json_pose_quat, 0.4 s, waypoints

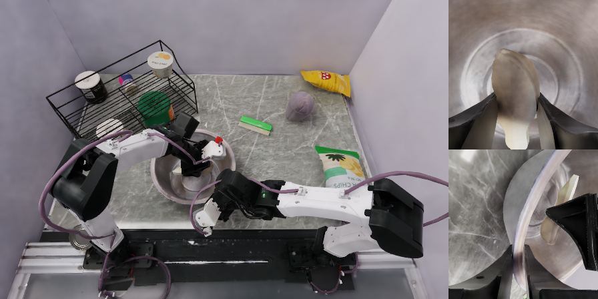R 169 12 101, 24 61 -76, 59 53 61, 15. L 277 73 55, 3 -54 -84, -100 -8 2, 44. Camera -123 8 861, 51 -2 -86, -1 -100 2
{"right": {"position": [0.169, 0.012, 0.101], "rotation": [0.002, 0.336, 0.875, 0.347], "gripper": 0.015}, "left": {"position": [0.277, 0.073, 0.055], "rotation": [0.196, 0.705, -0.651, 0.200], "gripper": 0.044}}

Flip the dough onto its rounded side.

{"right": {"position": [0.168, 0.012, 0.102], "rotation": [-0.001, 0.336, 0.876, 0.347], "gripper": 0.007}, "left": {"position": [0.307, 0.053, 0.120], "rotation": [0.243, 0.720, -0.532, 0.374], "gripper": 0.041}}
